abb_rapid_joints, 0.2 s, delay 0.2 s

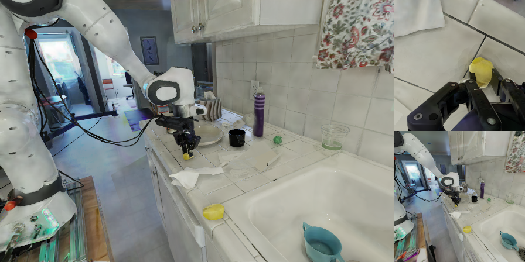R joints 2 10 -8 -136 2 145 -26, 500 -57 230, -1 0 -100, -32 95 0, 26. Camera 172 -698 614, 47 80 -37, 84 -53 -7
MoveAbsJ [1.6,9.5,-7.9,-135.8,2.4,144.9,-26.1], vmax, fine, tool0;
g_MoveTo 26.4;

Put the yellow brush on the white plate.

MoveAbsJ [1.3,10.4,-7.7,-135.9,2.6,145.9,-26.5], vmax, fine, tool0;
